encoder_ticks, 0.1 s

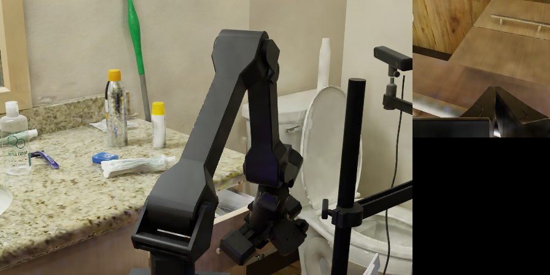R joints -21 139 62 13 -19 110, 426 -102 -96, 51 16 -85, -71 63 -31, 0. Camera -641 -105 467, 95 9 -30, 10 -100 0
1808,3624,2749,2195,1829,3303,0

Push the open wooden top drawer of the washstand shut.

1825,3634,2762,2203,1822,3321,0
